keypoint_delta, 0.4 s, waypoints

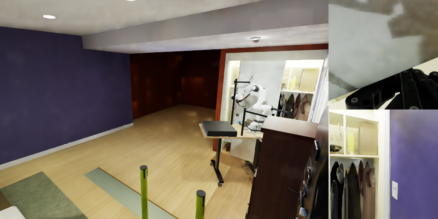R 1415 683 3288, 47 25 85, -35 93 -8, 0. Camera 1067, 0 26 96, 100 0 0

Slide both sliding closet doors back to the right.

R569486457521521481518509486
